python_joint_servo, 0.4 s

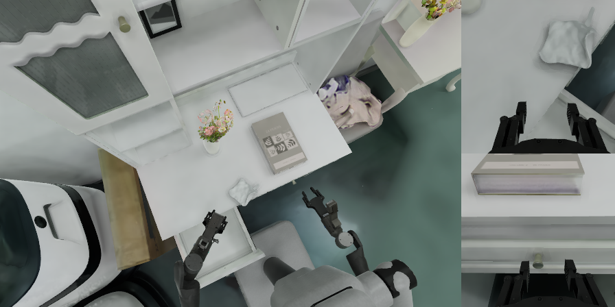R joints -49 6 6 -120 7 -2 4, 327 -262 -11, 95 2 -30, 3 -100 1, 41. L joints -1 54 1 -125 -27 55 -43, 399 174 123, 47 -56 -68, -80 -59 -6, 47. Camera 354 155 1200, 24 -12 -96, -42 -91 1
right.servo_j([-0.859, 0.102, 0.097, -2.093, 0.118, -0.031, 0.063])
right.gripper.move(0.041)
left.servo_j([-0.009, 0.934, 0.011, -2.189, -0.471, 0.967, -0.753])
left.gripper.move(0.047)

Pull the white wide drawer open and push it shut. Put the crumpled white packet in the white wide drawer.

right.servo_j([-0.781, 0.132, -0.002, -1.922, 0.111, -0.095, -0.037])
right.gripper.move(0.039)
left.servo_j([-0.370, 0.883, 0.385, -2.109, -0.404, 1.084, -0.778])
left.gripper.move(0.032)
